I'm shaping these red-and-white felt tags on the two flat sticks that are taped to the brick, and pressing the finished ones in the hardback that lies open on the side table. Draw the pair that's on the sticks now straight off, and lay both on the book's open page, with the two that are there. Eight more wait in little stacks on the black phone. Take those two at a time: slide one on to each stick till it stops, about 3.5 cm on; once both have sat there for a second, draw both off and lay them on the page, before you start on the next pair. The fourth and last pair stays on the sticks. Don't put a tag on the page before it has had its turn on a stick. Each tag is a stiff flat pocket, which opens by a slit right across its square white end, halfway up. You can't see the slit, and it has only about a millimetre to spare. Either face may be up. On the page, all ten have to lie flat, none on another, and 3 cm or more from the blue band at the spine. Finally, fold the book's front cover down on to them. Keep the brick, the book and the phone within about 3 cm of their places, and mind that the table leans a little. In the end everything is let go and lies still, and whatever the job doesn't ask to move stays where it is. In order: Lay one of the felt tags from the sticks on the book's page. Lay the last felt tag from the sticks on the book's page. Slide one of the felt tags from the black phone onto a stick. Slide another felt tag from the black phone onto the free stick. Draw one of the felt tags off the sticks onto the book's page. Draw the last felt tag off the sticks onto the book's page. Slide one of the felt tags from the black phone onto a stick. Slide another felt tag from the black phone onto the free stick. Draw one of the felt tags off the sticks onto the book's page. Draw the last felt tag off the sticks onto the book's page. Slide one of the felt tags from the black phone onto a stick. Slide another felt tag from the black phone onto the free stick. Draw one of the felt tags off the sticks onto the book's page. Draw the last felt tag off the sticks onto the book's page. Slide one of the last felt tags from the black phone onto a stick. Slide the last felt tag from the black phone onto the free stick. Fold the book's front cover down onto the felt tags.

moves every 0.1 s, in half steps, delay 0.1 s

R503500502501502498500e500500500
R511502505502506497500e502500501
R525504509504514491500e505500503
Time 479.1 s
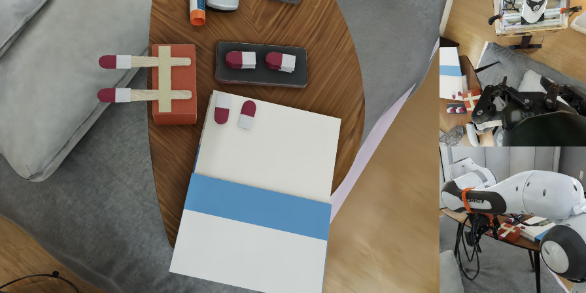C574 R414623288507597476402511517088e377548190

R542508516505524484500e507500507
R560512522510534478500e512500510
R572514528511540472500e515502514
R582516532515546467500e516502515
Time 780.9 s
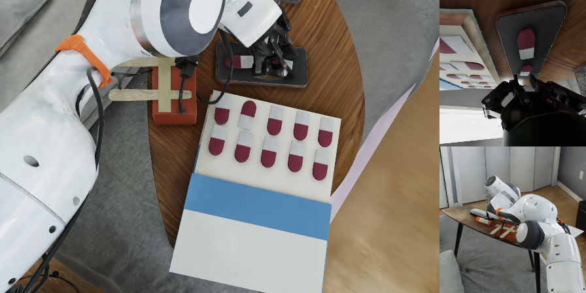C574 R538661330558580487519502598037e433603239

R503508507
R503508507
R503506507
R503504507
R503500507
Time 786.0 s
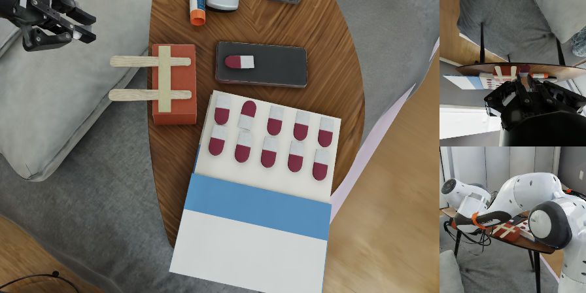C574 R456636330558581505493499600025e401556211

R484568456
R497566460
R505560463
R509558468
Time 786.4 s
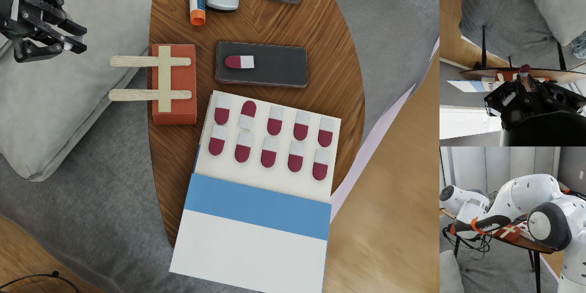C574 R454640328558581504494500600025e399556211

R510552471
R516548472
R519544474
R525544476
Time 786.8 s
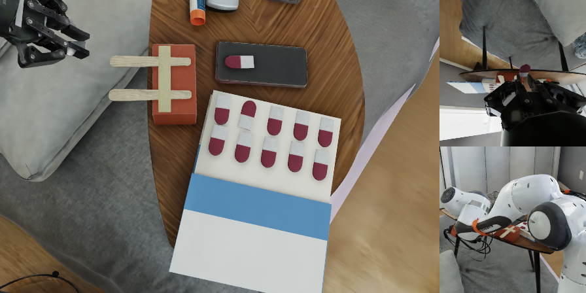C574 R454642328558581503495500600025e400556211

R520542477
R514540478
R509538479
R509536479
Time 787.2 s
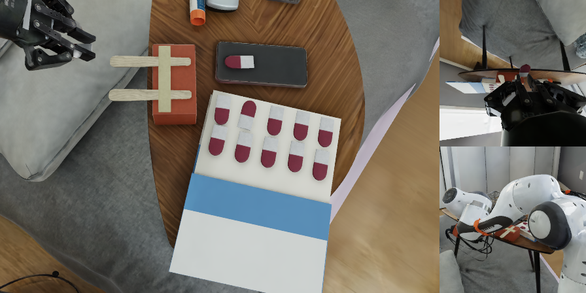C574 R456643327558581503495500600025e401556211

R509534479
R506532480
R504524483
R502512489
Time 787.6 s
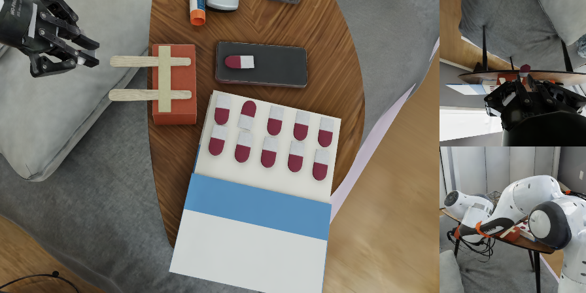C574 R457647325558581503496499600025e401556211

R501502496
R501496498
R500494500
R500494500
